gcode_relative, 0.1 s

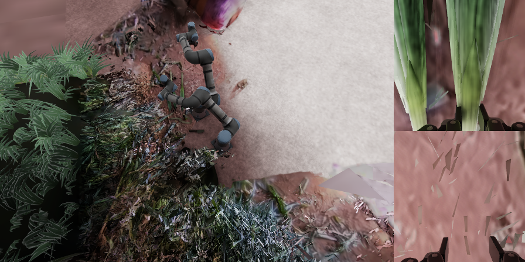R -351 -933 152, 0 1 -100, 84 -54 0, 51. L 135 -696 48, -13 -34 -93, 95 -32 -1, 23. Camera 555 643 1993, -20 -33 -92, -85 52 0

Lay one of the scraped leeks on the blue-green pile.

T1 G91 G1 X0.0 Y0.0 Z0.0 A0.0 B0.0 C0.0 S51.0
T2 G91 G1 X2.2 Y18.1 Z21.6 A0.8 B-0.4 C0.0 S0.5
